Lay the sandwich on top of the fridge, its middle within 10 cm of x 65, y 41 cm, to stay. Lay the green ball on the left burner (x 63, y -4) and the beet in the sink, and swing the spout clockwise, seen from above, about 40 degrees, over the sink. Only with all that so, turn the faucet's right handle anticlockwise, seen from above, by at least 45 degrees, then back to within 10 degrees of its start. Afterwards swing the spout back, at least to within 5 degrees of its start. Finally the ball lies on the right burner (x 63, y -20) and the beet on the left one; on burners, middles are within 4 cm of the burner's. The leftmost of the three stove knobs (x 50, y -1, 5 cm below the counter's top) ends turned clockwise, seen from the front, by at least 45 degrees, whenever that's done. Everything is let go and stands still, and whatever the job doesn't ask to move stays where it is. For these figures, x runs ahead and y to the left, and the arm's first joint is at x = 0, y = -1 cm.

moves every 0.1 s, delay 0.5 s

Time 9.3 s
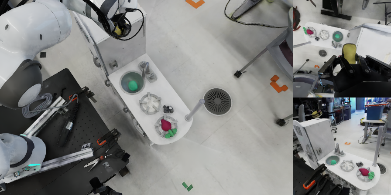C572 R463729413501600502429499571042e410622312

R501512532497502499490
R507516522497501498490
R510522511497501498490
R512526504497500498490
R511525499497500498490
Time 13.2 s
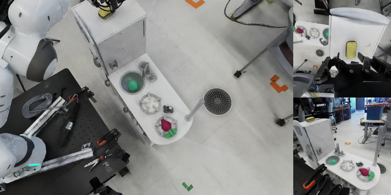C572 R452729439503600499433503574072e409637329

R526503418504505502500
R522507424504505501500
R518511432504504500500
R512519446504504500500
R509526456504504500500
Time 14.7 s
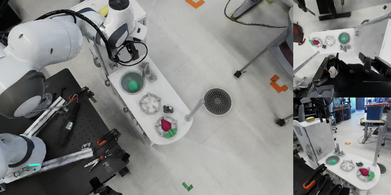C572 R478751387503600502454499589079e415623307

R506599511503508498500
R506600511504507498500
R505595511504507498500
R504590510504507497500
R503578510504506497500
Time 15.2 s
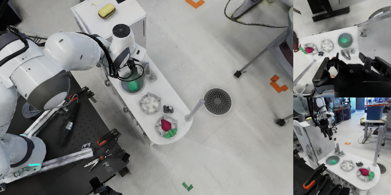C572 R476786385504600504464498593079e424640316

R502567510504505498500
R501552510504504498500
R502540509504504498500
R501527508503503499500
R500519507503502499500
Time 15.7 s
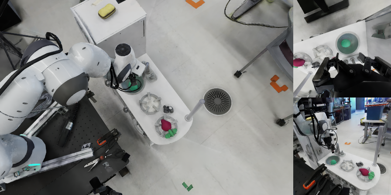C572 R476818384506600504472497596079e429663324

R499512507503502499500
R499509507503502499500
R499508507503501500500
R498508506
R498508506
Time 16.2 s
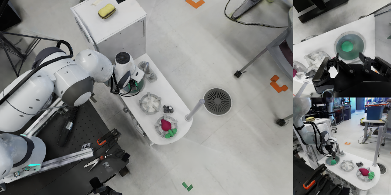C572 R476830384507600505475497597079e429675327

R498508505
R498507505
R498506504
R498503504
R499500503
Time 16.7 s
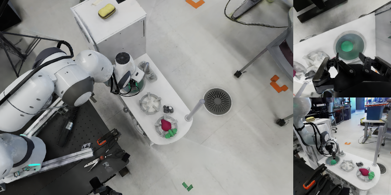C572 R476831384507600505475497597079e429677327

R499499502
R500498501
hold
R500499498
R500499498
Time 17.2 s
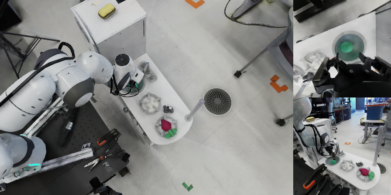C572 R476833385508599507476495597079e429679327

R499499498
R499499498
R498499499
R498499499
R498499499
